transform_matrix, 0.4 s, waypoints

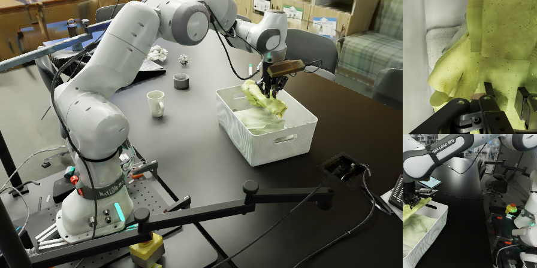R 736 114 212, 6 -3 -100, -97 24 -7, 24. Camera -144 -734 879, 44 69 -58, 84 -54 0
matrix: -0.240 -0.969 0.060 0.736 -0.971 0.238 -0.033 0.114 0.018 -0.066 -0.998 0.212; gripper: 0.024

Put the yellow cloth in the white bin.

matrix: -0.214 -0.976 0.050 0.738 -0.977 0.215 0.011 0.127 -0.021 -0.047 -0.999 0.149; gripper: 0.000
